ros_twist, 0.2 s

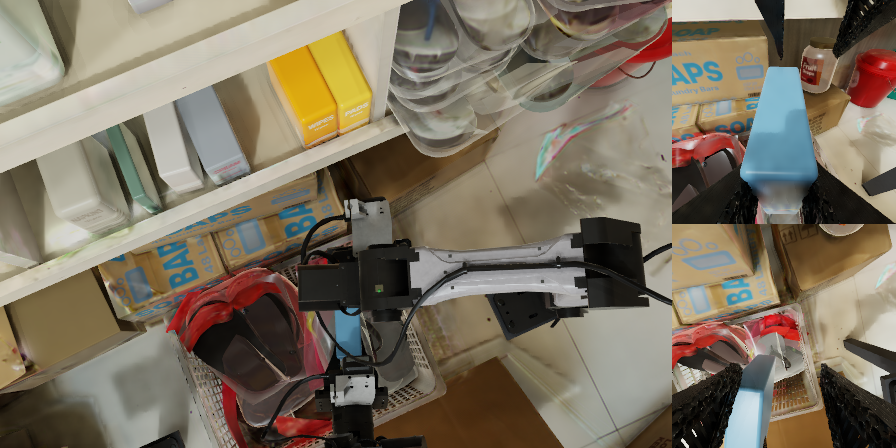R 155 -102 468, 30 -8 -95, -29 -96 -1, 69. L 54 -30 424, 87 -34 -35, -36 -93 1, 30. Camera 56 -10 1558, 15 -6 -99, -40 -92 0

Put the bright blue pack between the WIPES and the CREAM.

right_twist: {linear: {x: -0.050, y: -0.153, z: -0.022}, angular: {x: -0.04, y: 0.08, z: 0.32}}
right_gripper: {position: 0.070}
left_twist: {linear: {x: 0.037, y: 0.106, z: 0.070}, angular: {x: -0.01, y: 0.01, z: 0.00}}
left_gripper: {position: 0.000}
